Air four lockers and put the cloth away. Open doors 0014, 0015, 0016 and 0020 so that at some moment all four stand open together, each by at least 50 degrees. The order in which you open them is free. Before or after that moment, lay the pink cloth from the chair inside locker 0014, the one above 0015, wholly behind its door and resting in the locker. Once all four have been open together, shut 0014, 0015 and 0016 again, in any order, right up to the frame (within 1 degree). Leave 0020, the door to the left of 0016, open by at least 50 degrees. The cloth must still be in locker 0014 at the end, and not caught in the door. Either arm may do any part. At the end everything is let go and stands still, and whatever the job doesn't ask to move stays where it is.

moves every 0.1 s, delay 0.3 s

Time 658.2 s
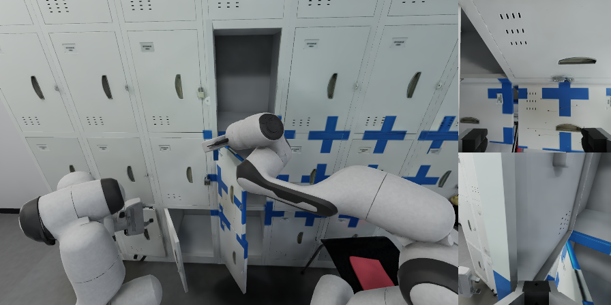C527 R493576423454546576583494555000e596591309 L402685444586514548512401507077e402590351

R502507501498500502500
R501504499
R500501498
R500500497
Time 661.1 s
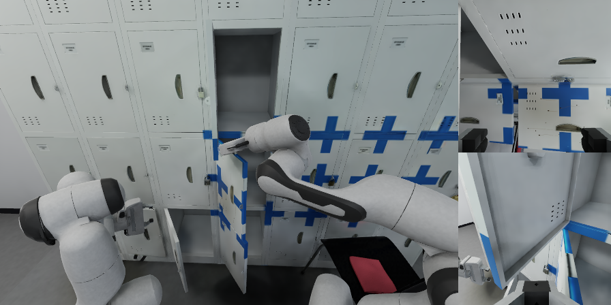C527 R506579418445547569578500563000e611598307 L402685444586514548512401507077e402590351

R520530479491505497506
R519536484490510496500
R519540488489515496509e492506464
R516536492490516497507e487502466
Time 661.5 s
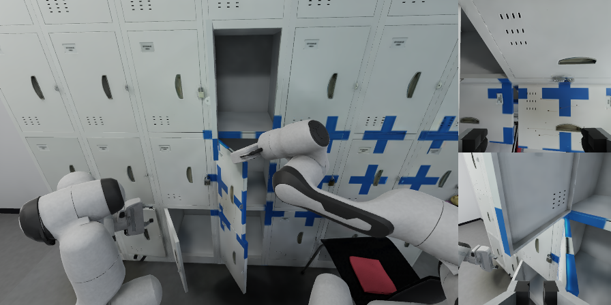C527 R513584410443551564575502566006e620606302 L402685444586514548512401507077e402590351

R515538494489517497508
R515540495488518496505
R514535496489517497500
R514533495490517497506 L515501498
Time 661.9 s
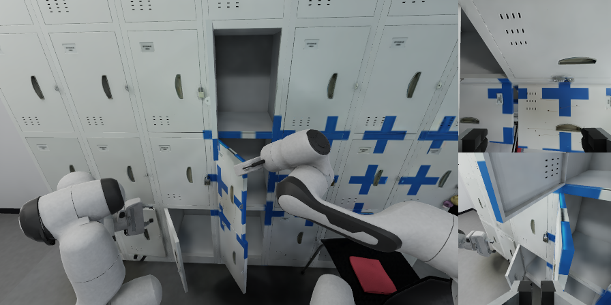C527 R518596406450561562581506559008e620609296 L402685444586514548512401507077e403590351

R514533495490517497506 L530502497501499499500
R515534495490517497500 L543503496
R516535495489517497505 L551503494502498499500
R516535496489518497505 L553502492503498499500
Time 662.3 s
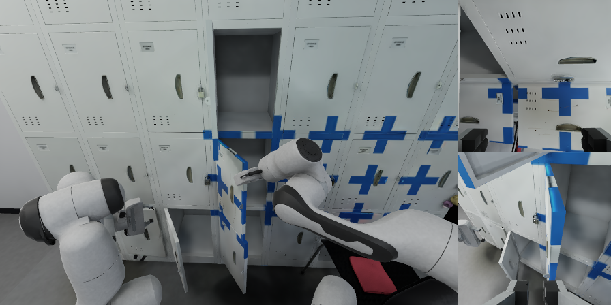C527 R521608405461571559588508547014e617608291 L403685444587514548512401507077e403590351

R516535496490518497500e480496480 L550501491503498499500
R515535496490518496506e478495481 L548501490503498500500
R515536497490518496506 L547502491503498500500
R515536498490518495500 L547502491504498500500
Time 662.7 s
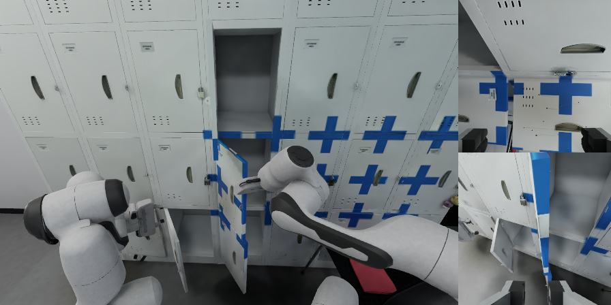C527 R524620403471579554593510535019e615608287 L417686443587511548508401507077e407589350

R514536499490518495505 L548502491504498500500
R513536500489518495505 L548503491504498500500
R512536502489519495500 L547503492503498500500
R513537504489519495506 L547502492503498500500
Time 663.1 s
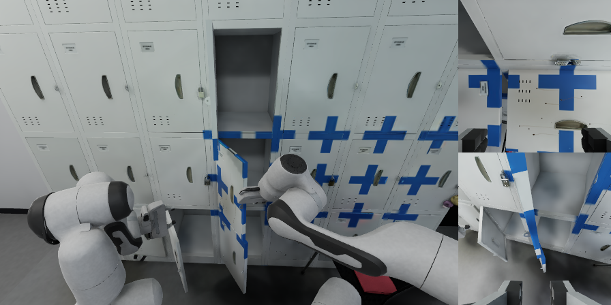C527 R528632400481586547597509522024e612608283 L432687442587508549506400506077e411587348

R513537506489519494506 L547502492503498501500
R513538507489518494500 L546502492503498501500
R515539510488518494507 L546502492503498501500
R518541513488518494507e464474511 L546502492504498500500
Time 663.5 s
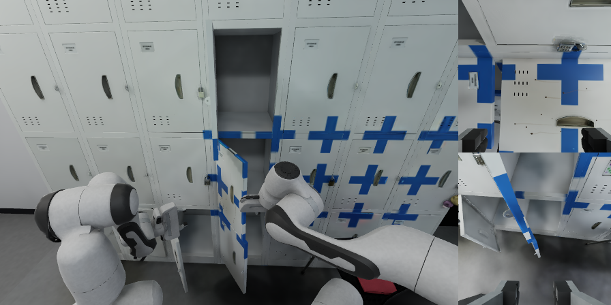C527 R532643398489592538599508509030e609607282 L447688440586505550503400505077e415587347

R520541516488518494505e463472515 L545502492504498500500
R524541522489517495507 L544506493503498500500
R525539526489516496507 L543510494503498500500
R525539530490515497505 L543514496503498500500
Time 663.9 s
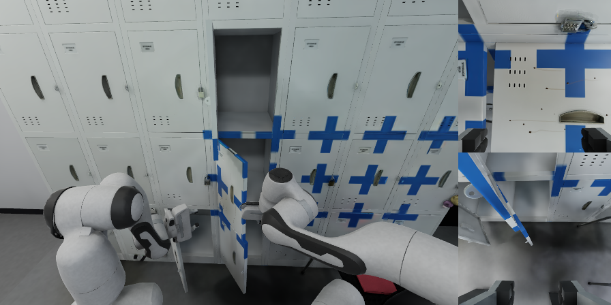C527 R536656397497596527600504496037e604603283 L462689439586503551501400504077e419587346

R518528527493513498500 L531514498
R519526531494511498507 L528523502
R522524534495510498507 L527531505
R526526539495510499500 L531537508
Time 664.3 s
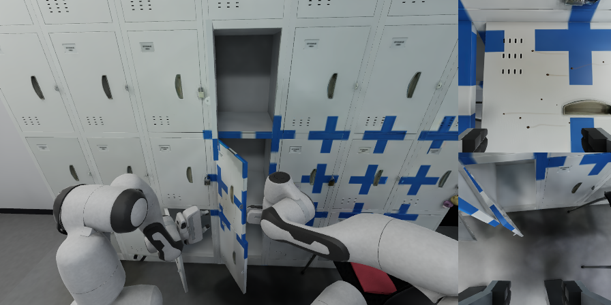C527 R543667400502599515599500485042e598598288 L475689436585501552500400502077e422587347

R522519536496508498500 L526533509
R524520539496507498507 L524538512
R526520543496506498507 L521542514
R530522546496505499500 L521546514
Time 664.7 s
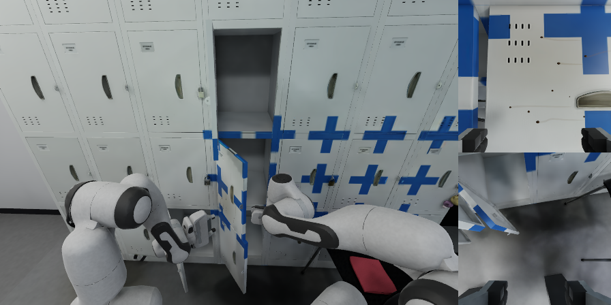C527 R548675405502600509598500478048e594593295 L482695435585501553500400501077e423589353

R525518540497505499500 L518538512
R527519542496505498506 L519540512502498498500
R527521543496505498506 L519542512503498498500
R530523547496505498500 L520546513503498499500
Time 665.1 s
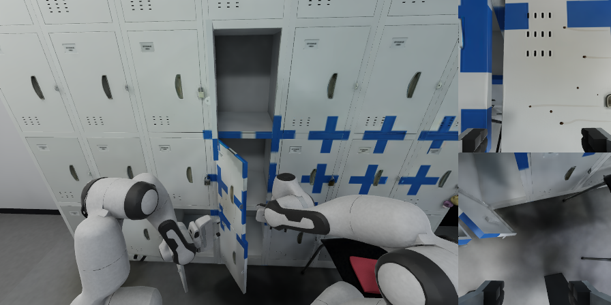C527 R554681412500600504597501475054e590590303 L488704436585502552502400502077e423594365

R525520541497504498500 L516539512502498499500e507534543
R526521542497504497507 L522528514502497499500e511528533
R527523543496504498507 L528517516502496499500
R529525546496504498500 L534509517503496499500
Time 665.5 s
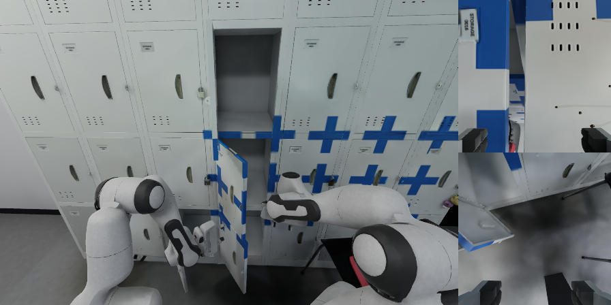C527 R561686420498600500596502472058e585587313 L492714438585502552501400502077e424601376

R525521541497503497500 L528505514503497500500
R526522542497503496506 L524506513502498501500
R526524544497503497506 L520507513502497501500
R530526547496503497500 L519508514502497501500
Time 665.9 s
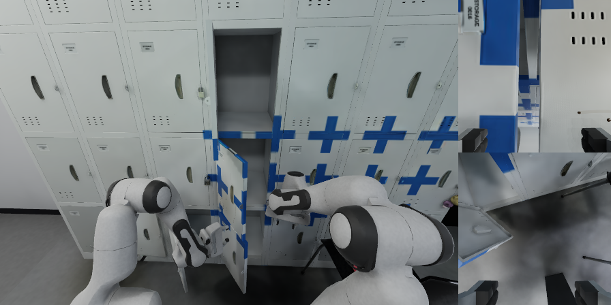C527 R567692428495600495595503469064e580586324 L499718441584500555499400502077e427606382

R527522540497503496500 L516509511502497501500
R530525540496503495506 L521510514501497501500
R533526539496503496506 L525510517501497501500
R538528540495502497500 L531509521501496501500
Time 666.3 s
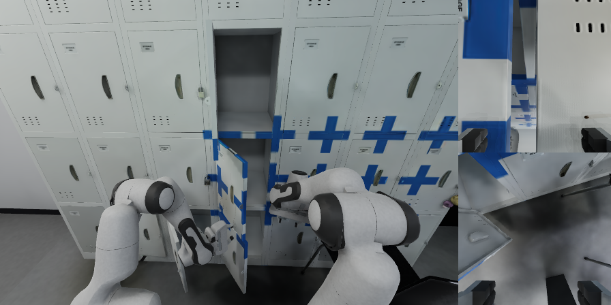C527 R573697436492599492594505467068e573586336 L504718443583500556499400501077e429607383

R534523532495502496500 L526509519502497501500
R539523525495501496505 L526509521502497501500
R542522519496500496505 L525510523502496501500
R547523515497499497500 L526510526501495501500e502523520
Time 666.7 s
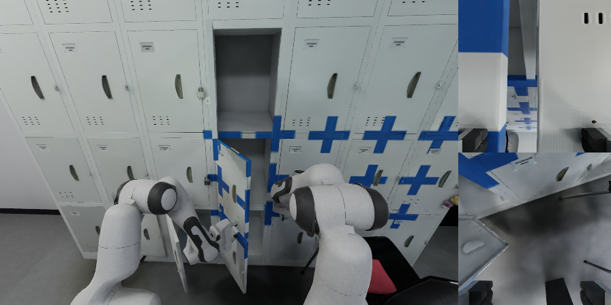C527 R580703443492599490594504465073e566590348 L510718446582500557499400502077e431609384

R539518512497500498500 L521510521501496501500e499521519
R540516505498499498500 L521510523501496501500
R541514498499498497500 L520510526501496501500
R545513493500497497500 L520509530501495501500
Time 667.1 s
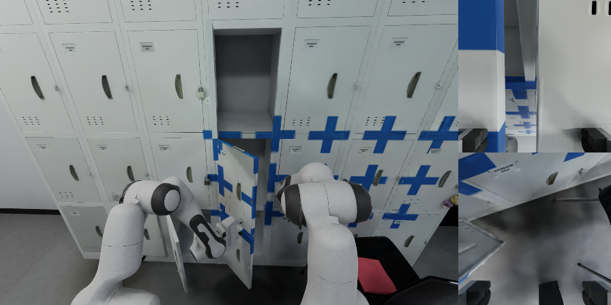C527 R590708447493599488594503465076e564593356 L517718451581500559499400501077e434612386

R537511495500498497500 L516509525501496501500
R539512490501497497500 L517509527502495501500e498524519
R541512487502497496500 L518510528502495501500e498526520
R546513483502496496500 L520510531501495501500
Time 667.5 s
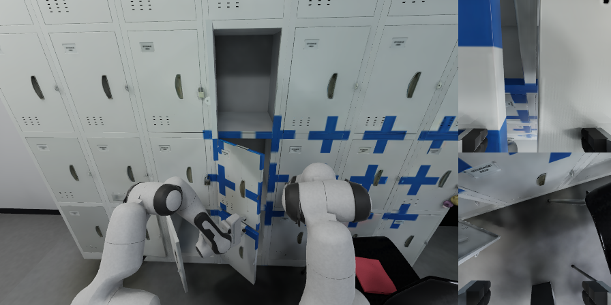C527 R600710444492599487595503468076e565594358 L522718456580500560499400501077e434615389

R537511486501497496500 L515509527501496500500
R539509484501497496500 L514509529501496500500
R540508483502496496500 L513509531501495500500
R545508480502495496500 L514509534501495501500e499529519
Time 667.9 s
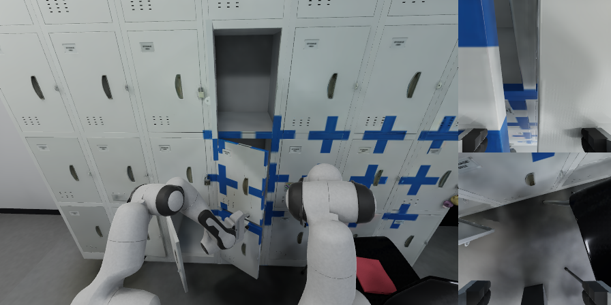C527 R611712440493599488596503471076e568594358 L527718462579501562500400501077e435619391

R537506484502497496500 L512509529501495501500e497527517
R538506482502497497500 L512509531501495501500
R539505482502496497500 L510509533501495500500
R543506479502495497500 L509509537501495500500
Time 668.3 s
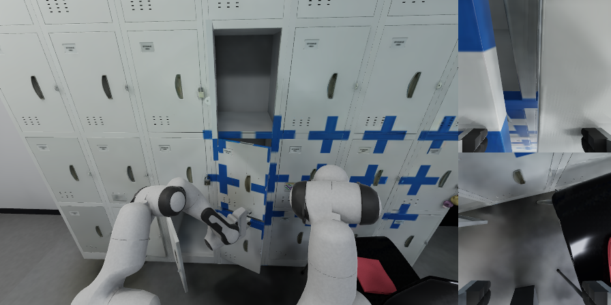C527 R621714434494599490597503474076e571594358 L530718469577501563500400501077e436623394

R536505483502497497500 L507509531501495500500
R537505482502497497500 L506509528501495501500
R539506482502496497500 L507509524501496501500e498525513
R543506480503496497500 L507509523501496501500e498525512
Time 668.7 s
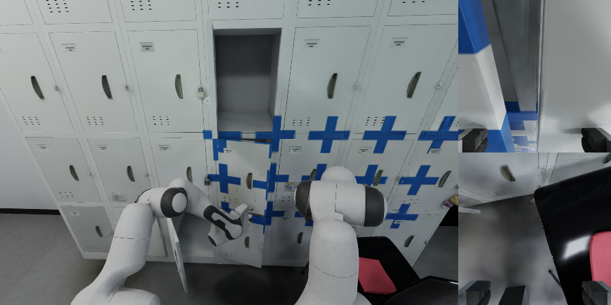C527 R631715429495599491598503478076e574594358 L533718476576500565499400501077e436627397

R535506484502497497500 L506508519501496501500
R537507483502497497500 L503508518501496500500
R539508483502497497500 L501508516501497500500
R544509481502496497500 L500508516501497501500
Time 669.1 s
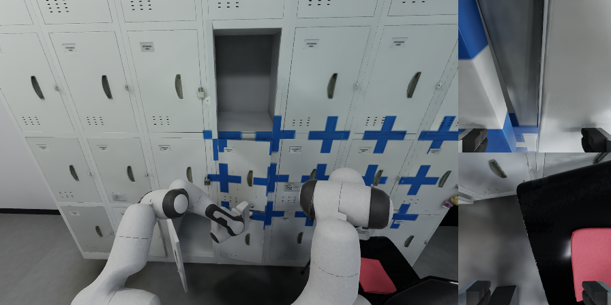C527 R641716423496600493598503483076e577594357 L534718482575501567500400501077e437631398

R537510485501498497500 L500507514501497501500
R539511484501498496500 L500507513e492517509
R542513484501497496500 L500507512e491517509
R544514484500496496500 L499507512
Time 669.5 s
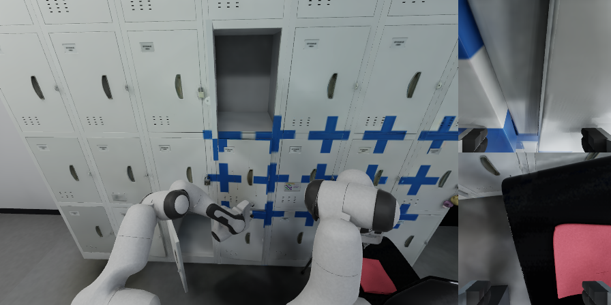C527 R650716416496600496599503487076e580594356 L535719485574500567499400501077e437633399

R539514487500497497500 L498507511
R537513490499498497500 L498507510
R534512494499498497500 L499507509
R532512496499498497500 L499506509
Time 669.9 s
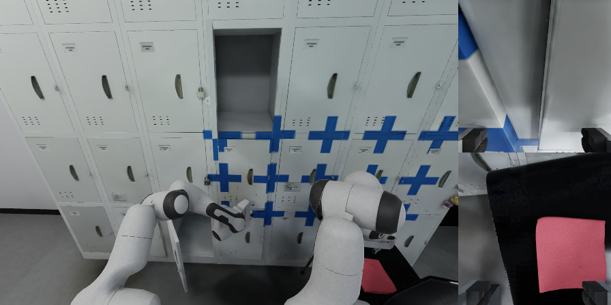C527 R659717410497600499599503490076e583595356 L535719486573501568500400502077e437634400

R529512497499498497500 L499506509
R526512497499498497500 L499506508
R524511498499499497500 L499506508
R522511499499499497500 L499506508e490515508
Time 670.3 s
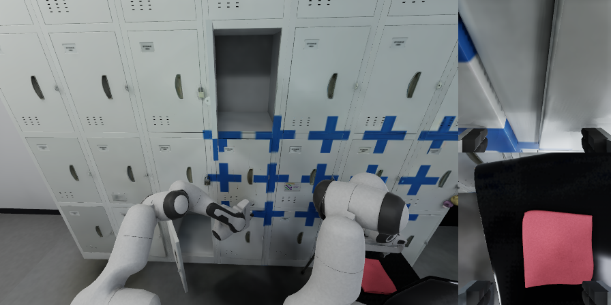C527 R666717406497600500600503492076e586596357 L535719487573501568499400502077e436635400

R522510500498499497500 L499506508e490515508
R521511500498499497500 L498506507
R521511500498499497500 L498506506
R519511501498500497500 L499505503
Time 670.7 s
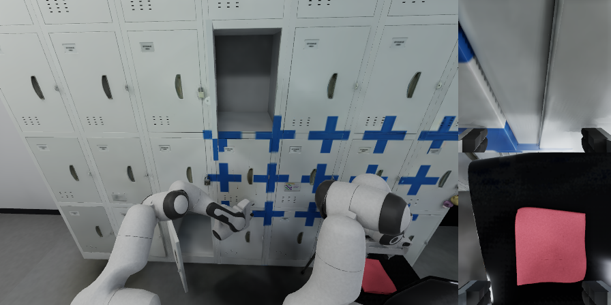C527 R670718404497600501600503494076e588597358 L536719487573501569500400501077e436636401

R517510502499500497500 L499504503
R515510503e510509510 L499504503
R513510503 L499504503
R513509503 L499504503
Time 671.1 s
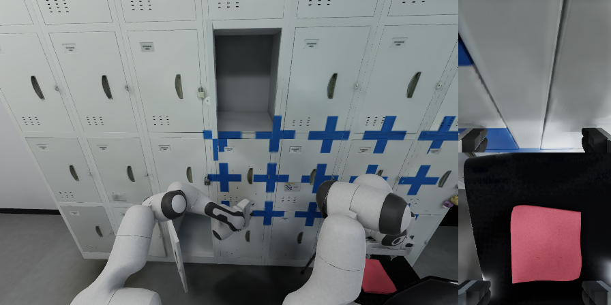C527 R672718403498600501600502495076e589597358 L535719488573500569500400500078e434638402

R512508503498500498500 L499504503
R511508502 L499504503
R508507502 L499504503
R505505501 L499504503
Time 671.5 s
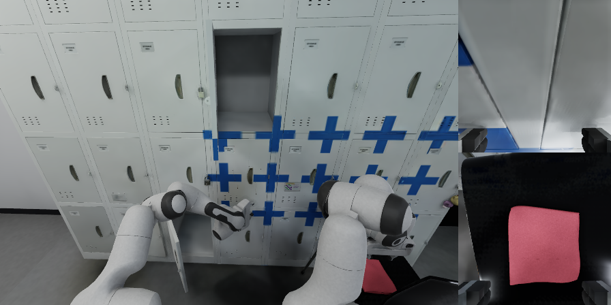C527 R673719403499600502600502495076e590598358 L535719488573500569500400500078e434638402

R502502500 L499504503
L499504503
R499497499 L499504503
R499496499 L499504503
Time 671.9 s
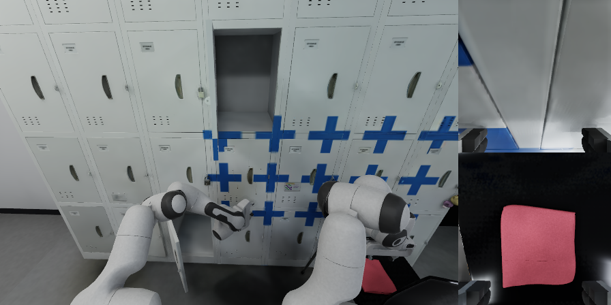C527 R675721404500600500600500495076e591599361 L535719488573500569500400500078e434638402

R498496499 L499504503
R498496499 L499504503
R498497499 L499504503
R498497499 L499504503
R498497499 L499504503
R498497499 L499504503
R498497499 L499504503
R498498498 L499504503
R497499498 L499504503
R497500498 L499504503
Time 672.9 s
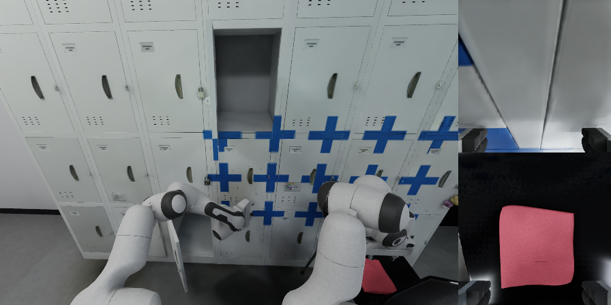C527 R676721404500600500600500496076e591600361 L535719488573500569500400500078e434638402

R497501498 L499504503
R498501499 L499504503
L499504503
L499504503
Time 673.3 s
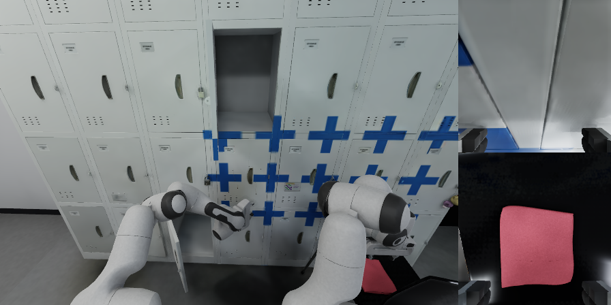C527 R676720404500600500600500495076e591599361 L535719488573500569500400500078e434638402

L499504503
L499504503
R500514504 L494501491500501500500
R501529507 L489497478
R502540509 L486494469500503500500
R506551511 L480484461500504500500
R510558511500499499500 L474474456501505500500
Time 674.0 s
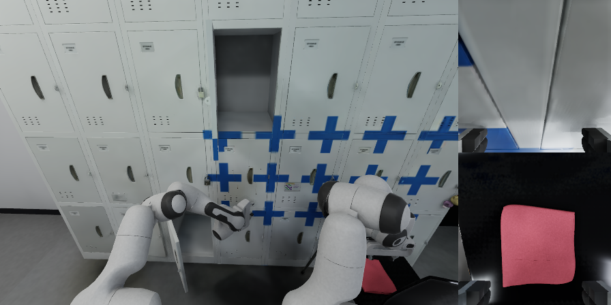C527 R675721404500600500600500495076e592600361 L535720488572500569500400500078e433637402

R513558512 L471467456501505501500
R514554510500498498500 L467461459501505501500
R514549509501498498500 L464457463501504502500
R513546508501498498500 L462456465500504501500
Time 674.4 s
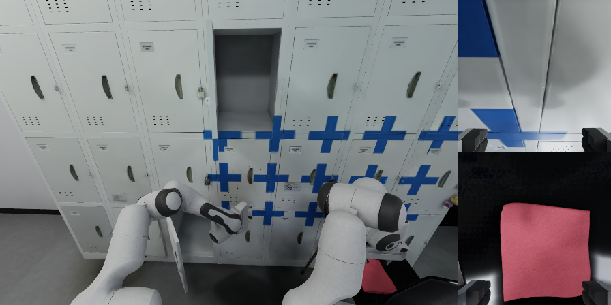C527 R673731405498600499600502494076e594604366 L531718482574500568499400501078e429634401

R512535507502498499500 L469466471500504500500
R511530506502498499500 L469468471499504500500
R511527506502498499500 L468468470499504500500
R510526505502498499500 L467466470499504500500
